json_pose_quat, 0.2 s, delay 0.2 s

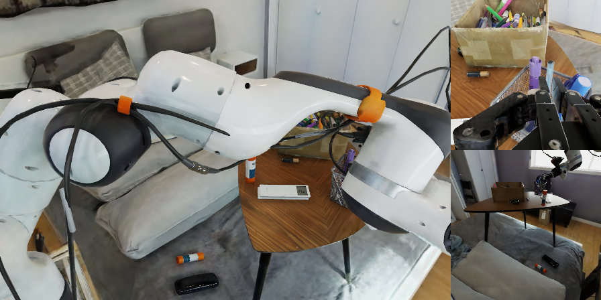R 715 -256 128, 58 71 -40, 74 -67 -10, 7. Camera 131 -523 575, 47 66 -58, 81 -59 -2
{"arm": {"position": [0.715, -0.256, 0.128], "rotation": [0.260, -0.775, -0.316, -0.482], "gripper": 0.007}}

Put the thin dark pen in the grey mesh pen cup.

{"arm": {"position": [0.724, -0.261, 0.124], "rotation": [0.249, -0.772, -0.310, -0.496], "gripper": 0.022}}
